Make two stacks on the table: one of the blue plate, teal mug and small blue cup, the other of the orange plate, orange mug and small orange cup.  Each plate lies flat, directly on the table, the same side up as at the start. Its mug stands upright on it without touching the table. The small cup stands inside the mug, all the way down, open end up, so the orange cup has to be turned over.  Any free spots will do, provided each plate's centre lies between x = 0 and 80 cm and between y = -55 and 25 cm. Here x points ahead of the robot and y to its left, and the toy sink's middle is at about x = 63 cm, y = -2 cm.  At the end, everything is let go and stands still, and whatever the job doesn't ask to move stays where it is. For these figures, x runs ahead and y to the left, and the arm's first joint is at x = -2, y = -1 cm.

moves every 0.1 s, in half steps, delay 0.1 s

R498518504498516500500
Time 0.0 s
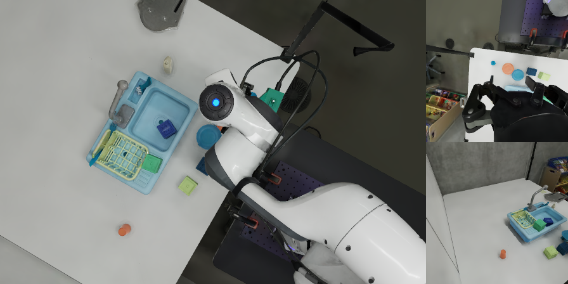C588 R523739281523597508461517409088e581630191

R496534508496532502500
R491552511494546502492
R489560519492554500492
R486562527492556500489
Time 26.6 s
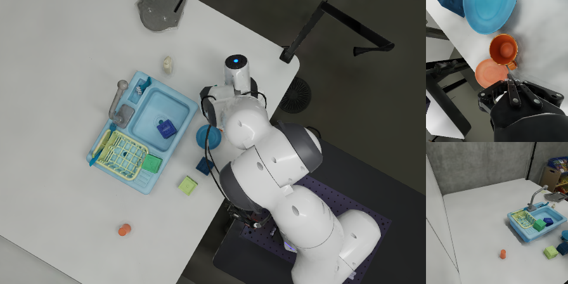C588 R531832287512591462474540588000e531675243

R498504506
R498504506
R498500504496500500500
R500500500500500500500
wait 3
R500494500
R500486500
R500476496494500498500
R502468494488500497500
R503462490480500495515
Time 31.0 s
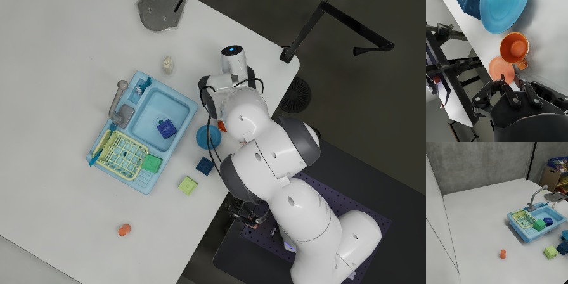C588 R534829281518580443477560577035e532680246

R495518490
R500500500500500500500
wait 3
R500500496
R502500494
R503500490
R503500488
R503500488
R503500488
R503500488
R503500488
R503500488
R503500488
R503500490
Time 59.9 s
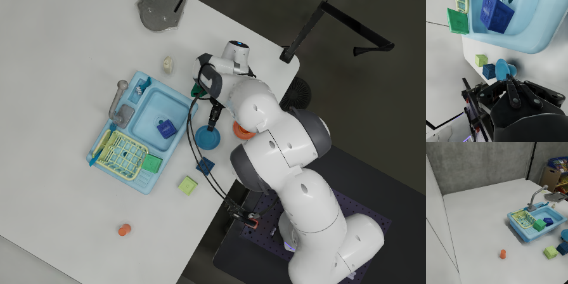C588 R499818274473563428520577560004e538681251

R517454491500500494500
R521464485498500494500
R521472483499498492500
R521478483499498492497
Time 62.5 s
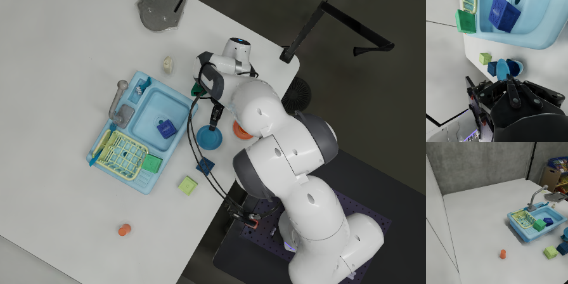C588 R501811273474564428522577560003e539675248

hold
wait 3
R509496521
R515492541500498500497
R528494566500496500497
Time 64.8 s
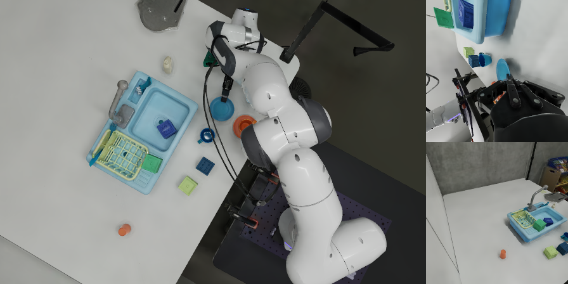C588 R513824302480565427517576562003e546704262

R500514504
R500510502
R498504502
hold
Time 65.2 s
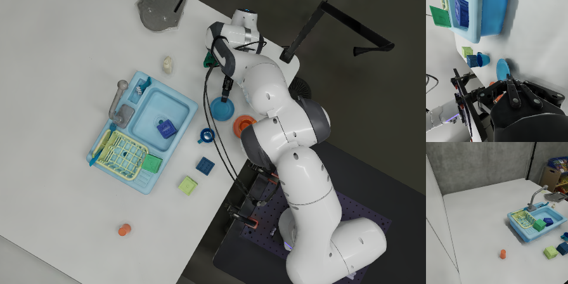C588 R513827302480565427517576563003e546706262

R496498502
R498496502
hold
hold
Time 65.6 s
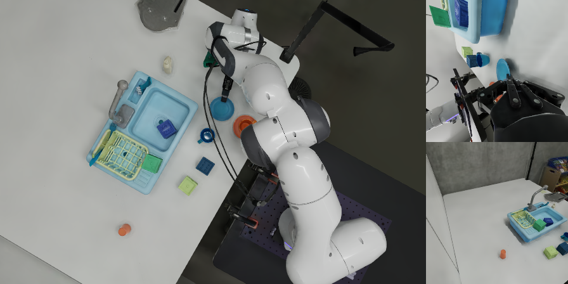C588 R513827303480565426517576563003e546706262

hold
hold
hold
hold
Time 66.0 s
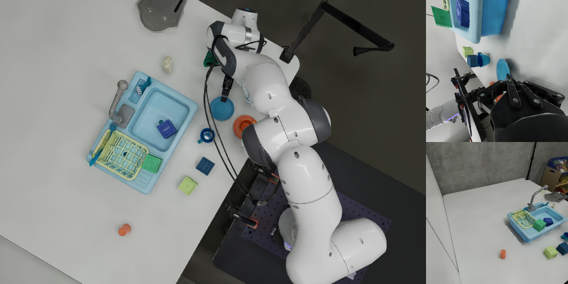C588 R513826303480564426516577562003e547707263

hold
hold
R500504502500500498514
R500506502500500498507
R502510506500500498515
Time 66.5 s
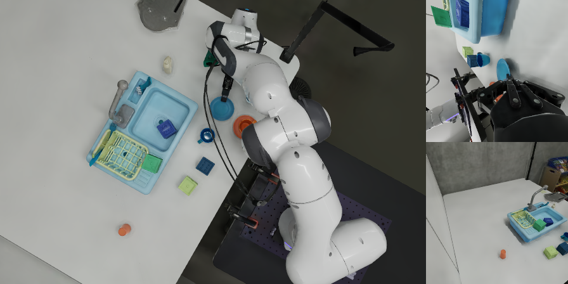C588 R513826303480564426516577562008e547707263

R501512508500500500505
R503510512500500500505
R503506514
R508494533
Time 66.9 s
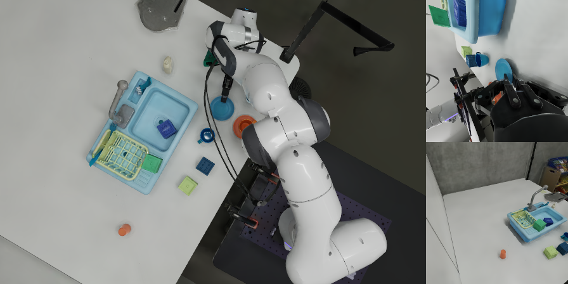C588 R513828304480564426516577562019e547709263

R511482549
R507448541512496501513
R502420524526492504513
R491404487538486504527
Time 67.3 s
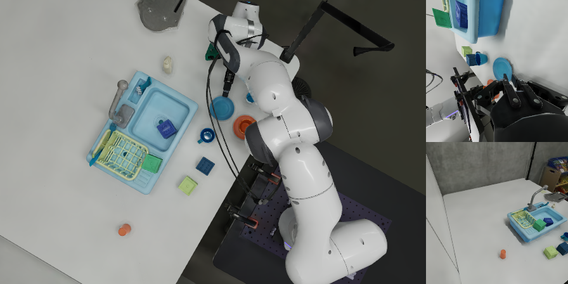C588 R515824309480566427516575564025e549709263

R481394451546480505518
R478408410548476503532
R486430373544476501524
R514466365526484498515
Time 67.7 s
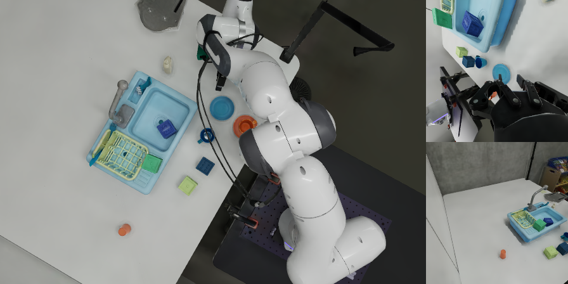C588 R506811314482581444506558581053e543689257

R543496364514490495506
R544512378520490497516
R527508395532486500516
R512494411532486502514
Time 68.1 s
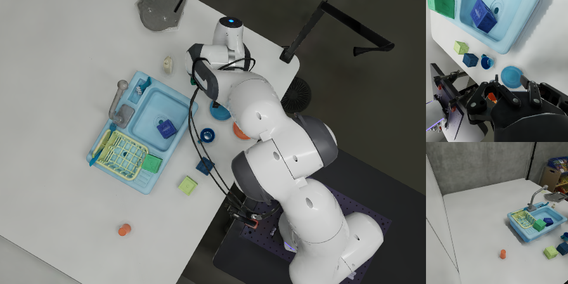C588 R505811299488586451501549587070e537672246

R494492403536484502514
R486496401540482502509
R494496411534484502507
R496506408534484502500
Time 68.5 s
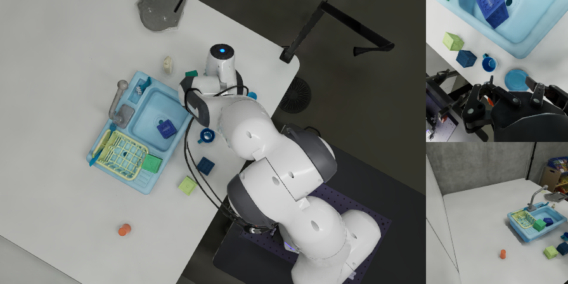C588 R502814288493593465493534594089e534664237

R499514414536482500500
R505514426532484500500
R510518435530486500500
R513516447528486500500
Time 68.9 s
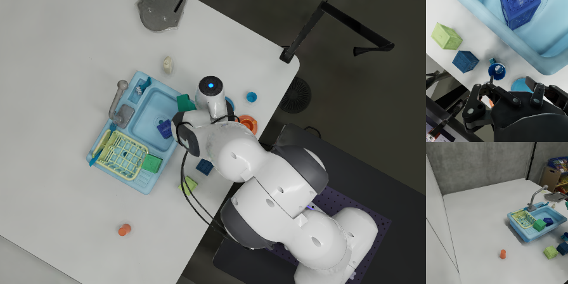C588 R498818279496597478486522597088e530661230

R517514459526488500500
R520512467522490499500
R522510475518492499500
R523512483516494497500
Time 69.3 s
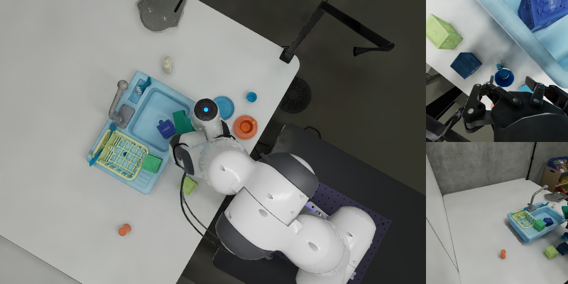C588 R495822271498599489479510597088e527661225

R527512492516494497500
R526514494516494497500
R526514494514494497500
R526514494514494497500
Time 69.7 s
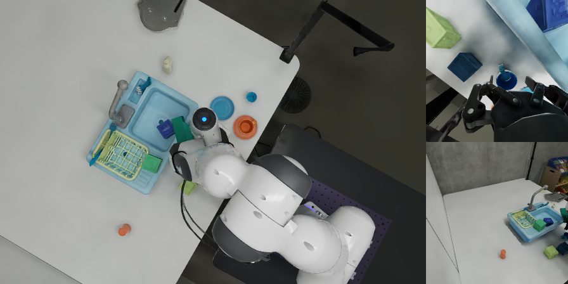C588 R495825269498600494476505597088e524663224

R526512496514496497500
R526506498512496497500
R528500498510498497500
R528494500508498499500
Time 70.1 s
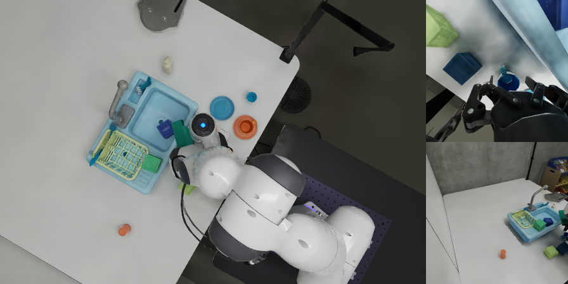C588 R494828269499600497474503597088e523665224

R528492502508500499500
R528490502506500498500
R528490502506500498500
R524490500
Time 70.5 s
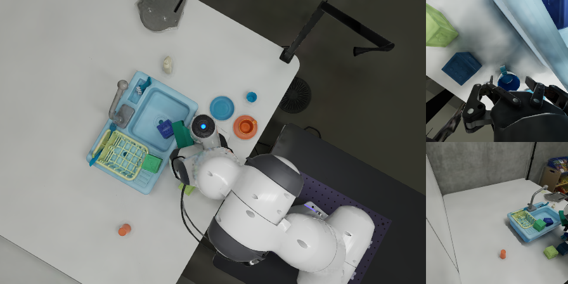C588 R495828269499600498475502597088e522665224

R518490499
R510488499
R504488500
R500490500
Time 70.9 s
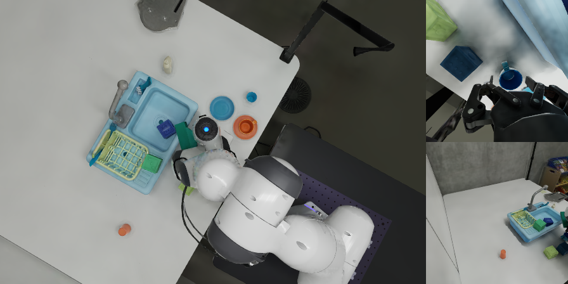C588 R498828269500600500474500597088e522665223

R498492502
hold
hold
hold
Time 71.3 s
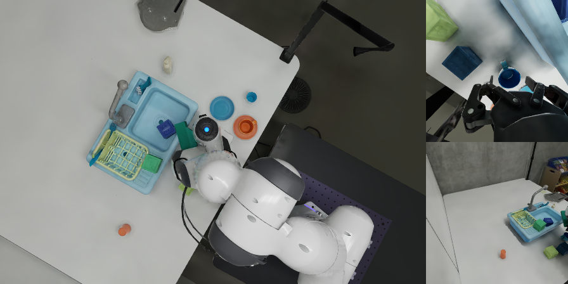C588 R498826269500600501474499597088e522664222

R500504496
R500504498
R500504498
hold
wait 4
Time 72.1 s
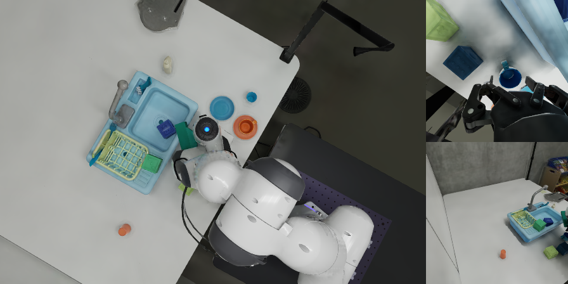C588 R498827269500600500474500597088e522663222

hold
R498502502500500500460
R498502502500500500460
R498502502500500500460
R498502502500500500460
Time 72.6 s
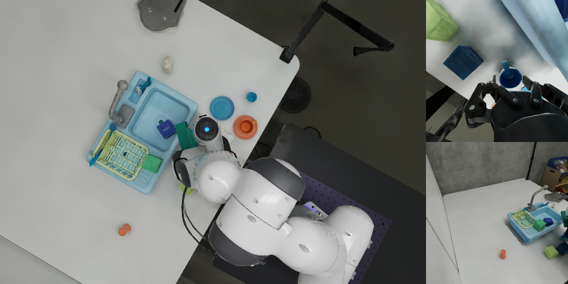C588 R498827268500600500474500597072e522663222

R498502502500500500460
R498502502500500500460
R498502502500500500460
R498502502500500500460
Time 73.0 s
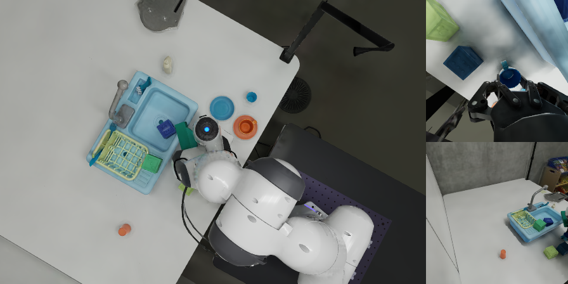C588 R498827269500600500474500597058e522663222

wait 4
R502480502
R504456504
R516446529
R527440550
R534442560
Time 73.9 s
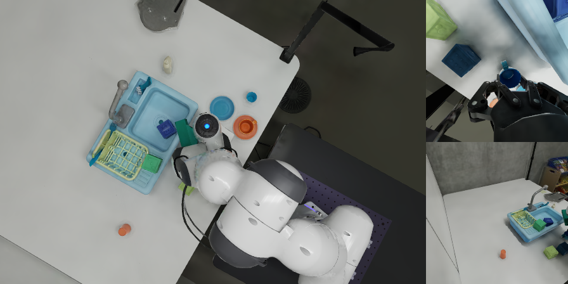C588 R499824272500600500474500597058e523662222

R542454571
R543466575
R545476577
R531484554
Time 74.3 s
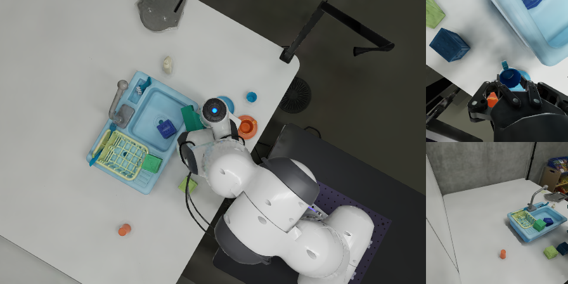C588 R505819283501600501475499597058e527660224

R527496548
R521504543
R519512541
R518514539
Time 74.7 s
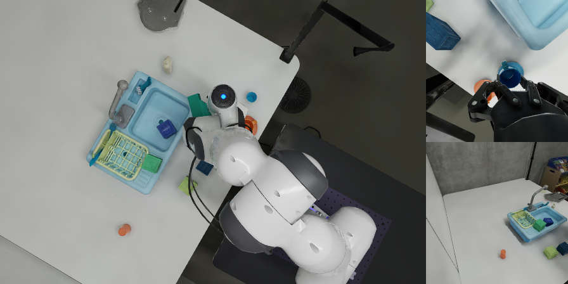C588 R510818291500600500475500597058e530660228

R512522527
R505526516
R500528506
R496528502
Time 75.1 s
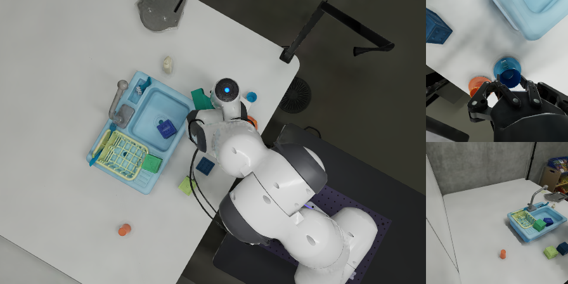C588 R512820295500600500475500597058e530663231

R494524502
R494522502
R494520504
R494518504
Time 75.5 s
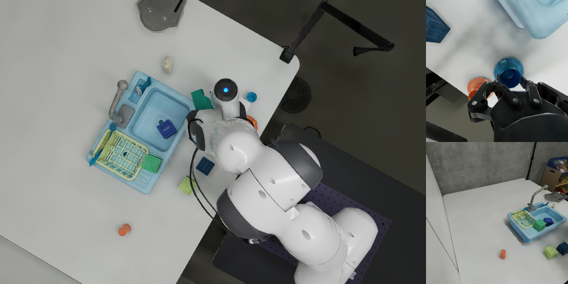C588 R513824295501600499475501597058e529665233

R494514506
R494508506
R494506506
R492502505
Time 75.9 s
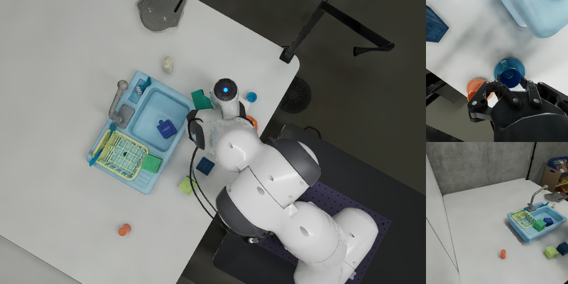C588 R513825295501600498474502597058e528667234

R492502503
R494502504
R496502504
hold
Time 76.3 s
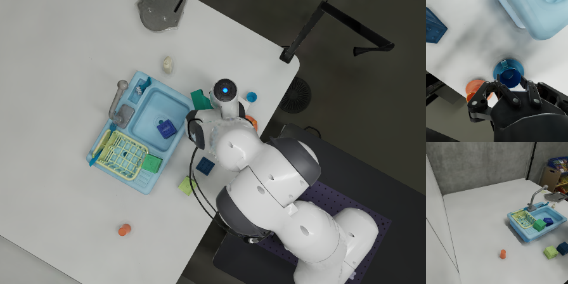C588 R512826295501600499474501597058e528667234

hold
hold
hold
hold
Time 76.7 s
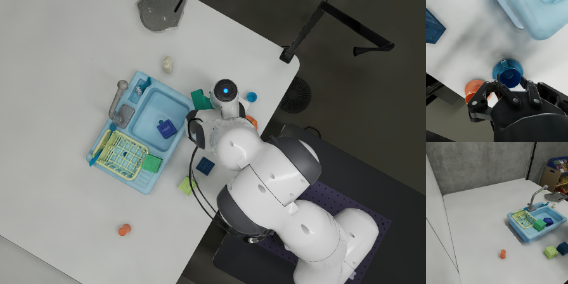C588 R512826296500600500474500597058e529667234

R500500498500498500523
R500500498500498500523
R502500496500500500523
R502500498500500500516
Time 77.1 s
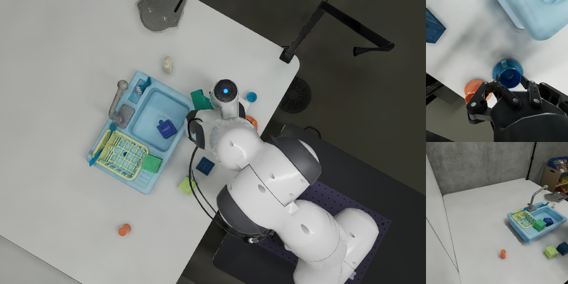C588 R511826296500600500474500597068e529667234

R502500498500500500507
hold
hold
hold
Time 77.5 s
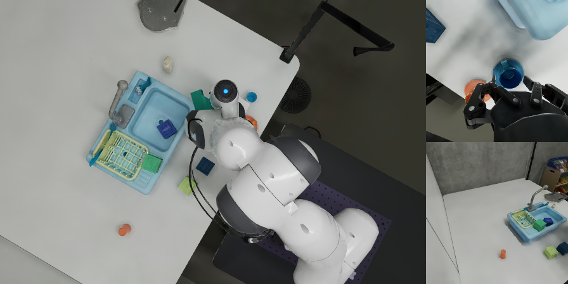C588 R512826296500600500474500597080e529667234

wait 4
R500476500
R500452500
R522430505500512500500
R543412511498524500500
R569422512496534500500
R581438511496540500500
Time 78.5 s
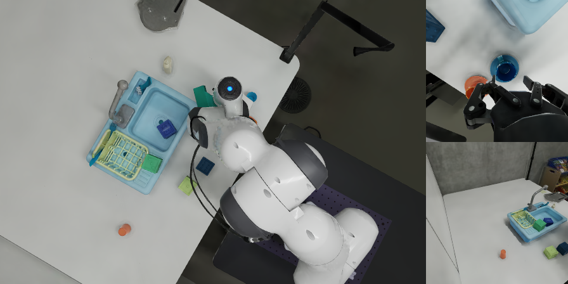C588 R515820299499600502479498598080e531663233

R572458504494536500500
R574478507494538500500
R572490508494538500500
R564494510494536502500
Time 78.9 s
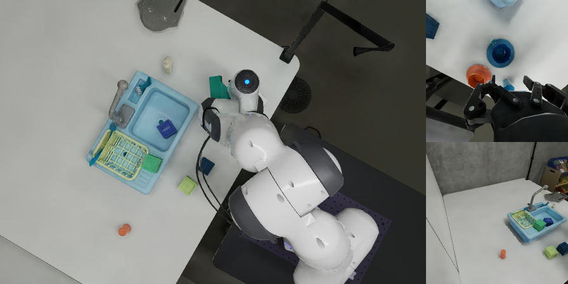C588 R527815302500600503496497600080e535659233

R553506511494532502500
R542512509494530502500
R534518508496526500500
R524522507496522500500
